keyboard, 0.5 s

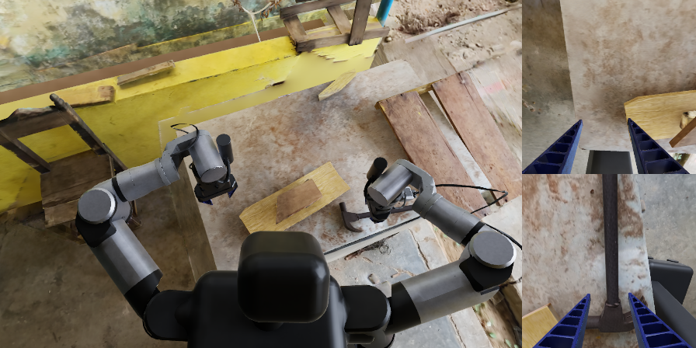R 353 1083 302, 14 99 3, 16 0 -99, 50. L -145 1001 319, -1 100 -4, 92 2 40, 59. Camera 1140, -1 93 37, 100 1 0

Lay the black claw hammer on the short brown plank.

R> d2 f17 s2 x1
